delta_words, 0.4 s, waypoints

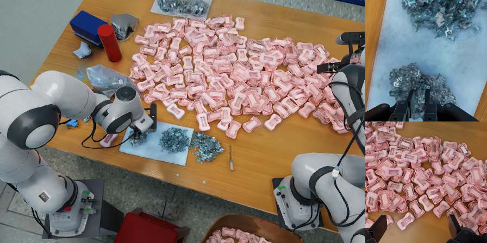R 527 817 589, -2 88 47, 100 0 4, 90. L -198 1188 509, 1 100 0, 4 0 -100, 19. Camera 1225, 0 90 43, 100 0 0

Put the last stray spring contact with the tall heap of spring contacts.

L right 107 up 26 near 119 cw 10 open 9
